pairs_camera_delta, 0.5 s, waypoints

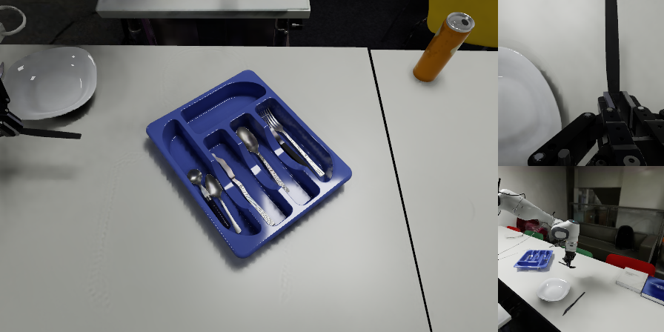R -429 -71 577, 16 46 87, -7 89 -45, 12. Camera 610, 1 -45 -89

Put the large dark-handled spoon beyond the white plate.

position x=-56 y=+27 z=+40 rotation rx=+0.5 ry=-1.1 rz=-4.4 grip=-12
